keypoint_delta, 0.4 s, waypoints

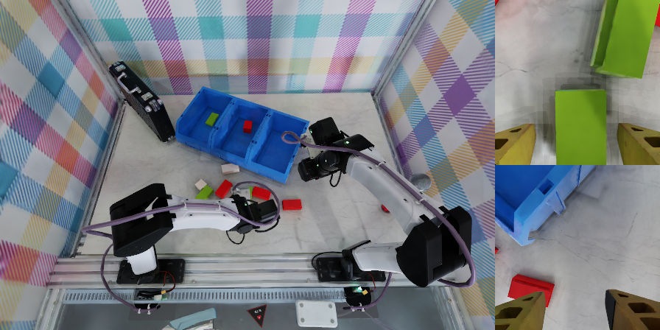R 194 711 386, -11 95 31, 94 -1 35, 44. L -30 836 276, -5 92 39, 100 2 10, 58. Camera 852, -1 87 50, 100 1 0

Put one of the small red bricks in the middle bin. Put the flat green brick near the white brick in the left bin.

R500500500496500499504500502 L501499501496500497508502498
